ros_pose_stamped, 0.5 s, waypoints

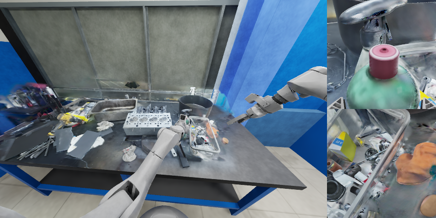R 559 -478 266, 34 31 -89, 37 -91 -18, 119. L 659 -159 164, 81 -36 -47, -40 -92 1, 82. Base. Camera 51 26 665, 86 -1 -50, 0 -100 2
right_pose: {position: {x: 0.5590, y: -0.4777, z: 0.2660}, orientation: {x: -0.957, y: -0.165, z: -0.201, w: 0.130}}
right_gripper: {position: 0.1192}
left_pose: {position: {x: 0.6593, y: -0.1595, z: 0.1643}, orientation: {x: 0.838, y: -0.174, z: 0.505, w: 0.109}}
left_gripper: {position: 0.0817}
base: {forward: 0.0000, left: 0.0000, turn_left: 0.000}

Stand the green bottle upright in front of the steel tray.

right_pose: {position: {x: 0.5590, y: -0.4775, z: 0.2661}, orientation: {x: -0.957, y: -0.164, z: -0.201, w: 0.131}}
left_pose: {position: {x: 0.6593, y: -0.1591, z: 0.1642}, orientation: {x: 0.838, y: -0.174, z: 0.505, w: 0.108}}
left_gripper: {position: 0.0616}
base: {forward: -0.0002, left: 0.0001, turn_left: 0.000}
